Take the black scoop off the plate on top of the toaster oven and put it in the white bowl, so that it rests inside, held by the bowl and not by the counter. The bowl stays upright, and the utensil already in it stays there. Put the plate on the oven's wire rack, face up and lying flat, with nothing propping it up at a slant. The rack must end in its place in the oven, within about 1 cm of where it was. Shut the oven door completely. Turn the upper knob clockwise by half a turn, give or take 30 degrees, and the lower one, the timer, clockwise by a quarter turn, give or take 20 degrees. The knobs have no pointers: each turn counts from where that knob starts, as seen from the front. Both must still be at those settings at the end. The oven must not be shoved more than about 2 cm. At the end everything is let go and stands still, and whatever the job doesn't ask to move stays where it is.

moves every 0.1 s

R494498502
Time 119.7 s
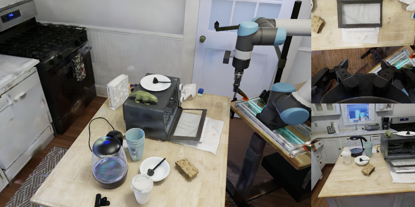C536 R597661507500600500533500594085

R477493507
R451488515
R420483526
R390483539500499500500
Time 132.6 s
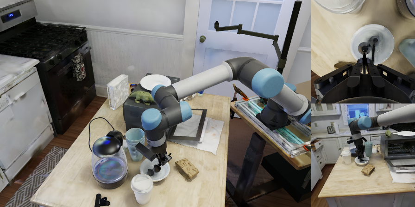C536 R506716439515598514432500573009

R499513498
R500518498
R500522498
R501524498
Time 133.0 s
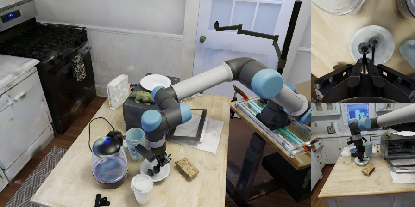C536 R505719439514598514432500573009

R502525499
R502524499
R502522499
R502519499
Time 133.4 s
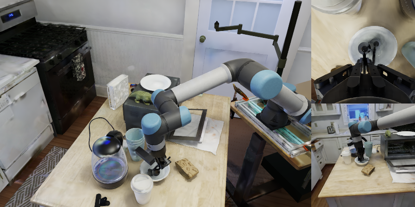C536 R505722439514598514432500573009

R503517499
R503514499
R503512499
R503510499501500499514
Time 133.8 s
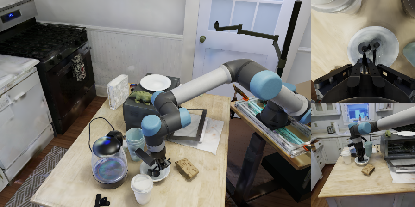C536 R505724439514598514432500573009

R503509499501500499513
R503508499501500499513
R503507499501500499513
R502505499500500499506
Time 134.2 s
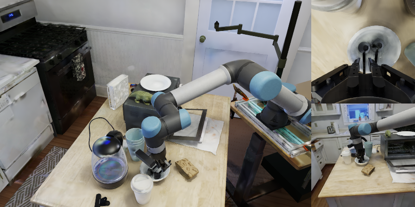C536 R505726439515598514432500573022

R501503499
hold
hold
hold
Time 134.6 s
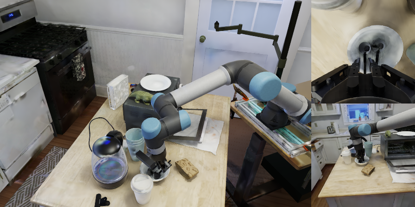C536 R505727439516598514432500573022

R500498500
R499498500
R499498500
R499491500
R499485500
R500470503501500501500
R500456505501499502500
R506447519504496508500
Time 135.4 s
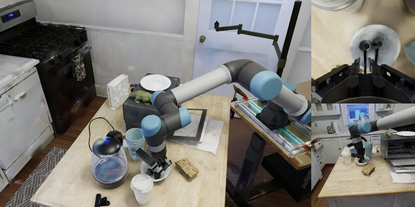C536 R506723439516598514432500573022

R511441532506493515500
R517441546508490520500
R521442555510488524500
R523444560511487526500
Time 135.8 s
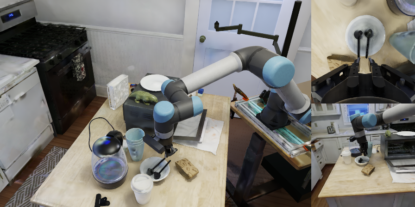C536 R509709448500598521427486567022

R525445563511487527500
R526445564512486528500
R526445565512486528500
R526445566512486528500
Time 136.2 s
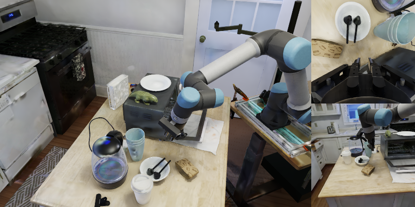C536 R515696463476593529425463556022

R526445566512487528500
R526445566512487528500
R527445566512487528500
R527445566512487528500
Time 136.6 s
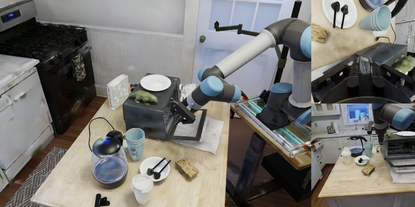C536 R521684478452581533431442542022

R527445566512487528500
R528445566512487528500
R528445566512487528500
R522458551509490522500
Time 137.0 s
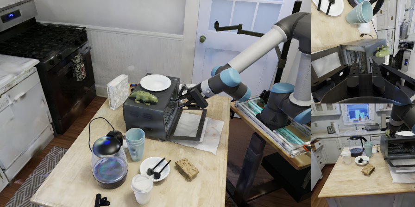C536 R526672491433567533440426530022

R516471536507494515500
R510483521504497509500
R506491511502499505500
R503495506
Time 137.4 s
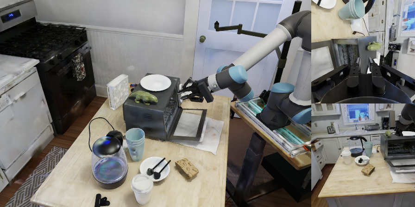C536 R529666499424557532448418523022

R502497504
R501498503
R501498501
hold
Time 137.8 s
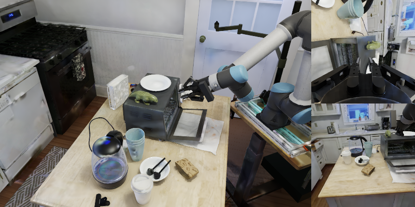C536 R530665500423555533450417523022

hold
hold
hold
hold
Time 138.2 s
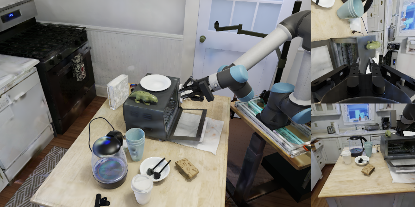C536 R530665501423555533449417523022

hold
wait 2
R497502505
R491509519500499501500
R485517540499498502500
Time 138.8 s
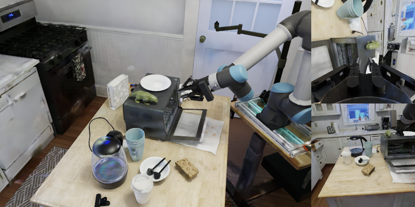C536 R529665502423555532450417523022

R480526563499497504500
R479531584500495507500
R482532599502495509500
R490529605505494511500
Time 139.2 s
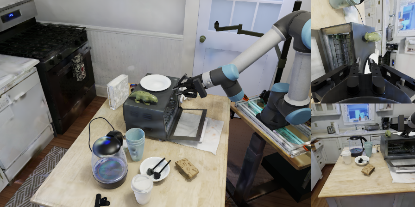C536 R524671519419551530453414522022

R498524602507494511500
R505518589508495510500
R508512568507496508500
R508508545505498505500
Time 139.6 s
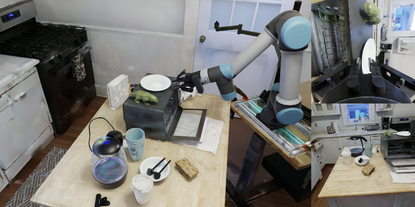C536 R524676541414542529460409515022

R506505527503499503500
R504504514
R503504507
R502503504
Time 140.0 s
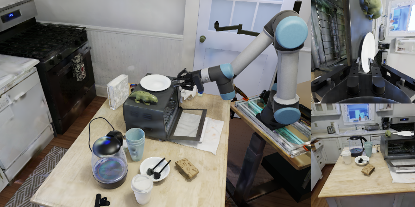C536 R525676546413540529462408513022

R502503502
R501503501
R501502501
hold
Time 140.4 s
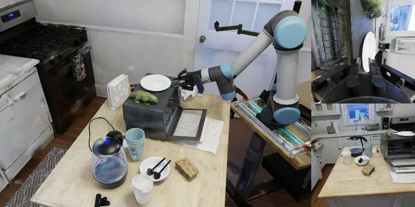C536 R525677546413540529462408513022

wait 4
R496502500
R493504501
R491505502
R489504502
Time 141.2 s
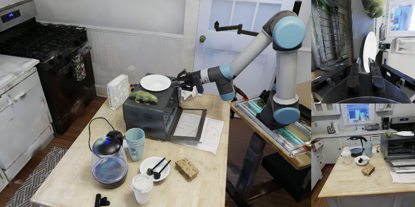C536 R524678547413541529462409513022

R488504503
R488503503
R488502503
R489500503
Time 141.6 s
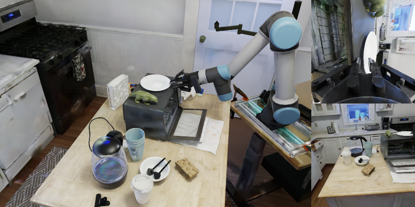C536 R522679547413541529461409513022

R490500503
R490499503
R491499503
R492499502
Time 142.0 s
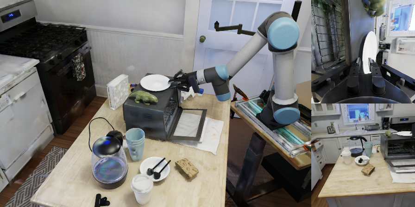C536 R520679548413540529462409513022

R493499502
R494499502
R495499501
R497499501
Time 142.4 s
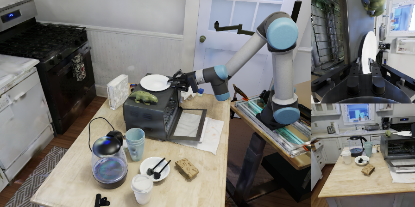C536 R519679548413540529462408513022

R498499501500500500478
R498499501500500500478
R498499501500500500478
hold
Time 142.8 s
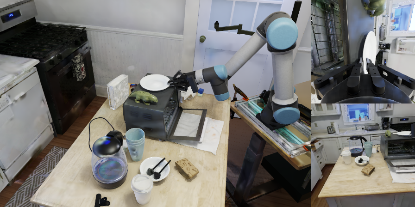C536 R518679548413540529462409513007

R499499500500500500491
hold
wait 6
R500494500
R500488500
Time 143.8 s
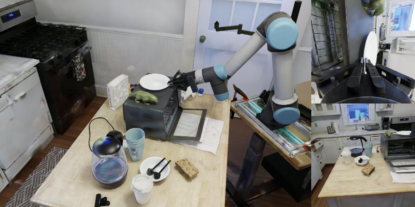C536 R518679548413541529462409513004

R500488500
R500490500
R500493500
R500496500
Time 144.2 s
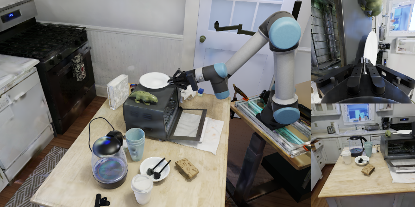C536 R518677548413541529461409513004

R500497500
hold
hold
hold
